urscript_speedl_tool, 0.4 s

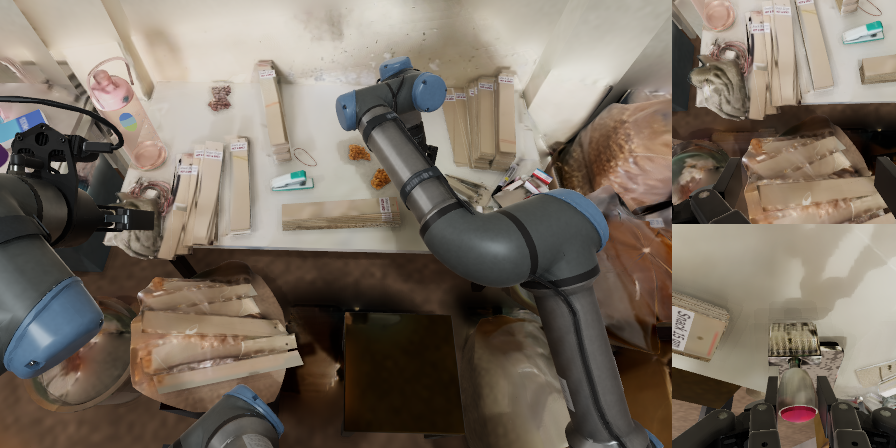R 230 873 615, 29 83 -47, 85 0 53, 28. L -323 527 306, -1 88 48, 100 3 -3, 88. Camera 958, 1 87 49, 100 -1 0

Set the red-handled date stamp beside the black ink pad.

speedl(in_tool([0.004, 0.000, 0.007, 0.00, 0.00, 0.00]), a=5) # right
rq_move(255) # right
speedl(in_tool([0.000, 0.000, 0.000, 0.00, 0.00, 0.00]), a=5) # left
rq_move(0) # left
